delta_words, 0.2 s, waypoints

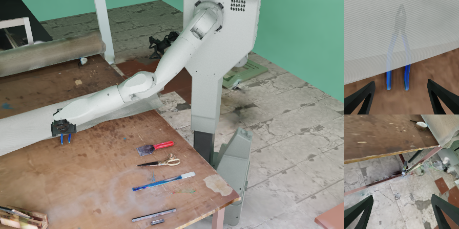R -145 1123 2382, -77 60 21, -6 -40 92, 89. L -565 1223 1623, -14 79 59, 97 0 23, 78. Base. Camera 1297, 0 56 83, 100 0 0

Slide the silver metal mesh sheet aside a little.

R down 14 L down 14 tipaway 0 open 1 B500500500
